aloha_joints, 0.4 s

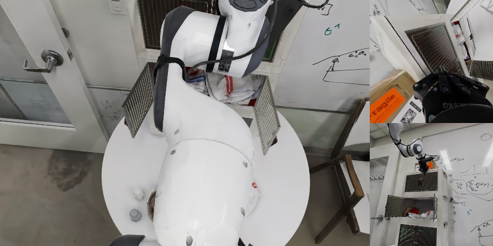R joints 11 8 -11 -93 6 144 -66, 768 13 757, 69 4 -73, -66 46 -60, 2. Camera 120 6 1315, 49 10 -87, 21 -98 0
[0.190, 0.148, -0.193, -1.624, 0.103, 2.516, -1.160, 0.03]

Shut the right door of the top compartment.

[0.197, -0.026, -0.189, -1.806, 0.056, 2.472, -1.137, 0.67]
